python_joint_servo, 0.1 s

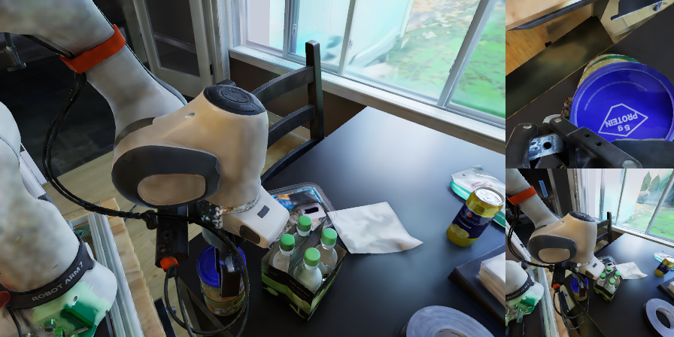R joints -3 -13 -27 -171 -16 151 4, 249 -124 99, -13 5 -99, 34 94 0, 89. Camera 156 -402 593, 38 65 -66, 85 -52 -2
arm.servo_j([-0.050, -0.233, -0.480, -2.988, -0.272, 2.636, 0.069])
arm.gripper.move(0.089)

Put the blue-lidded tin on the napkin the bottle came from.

arm.servo_j([-0.052, -0.239, -0.479, -2.990, -0.274, 2.635, 0.070])
arm.gripper.move(0.085)
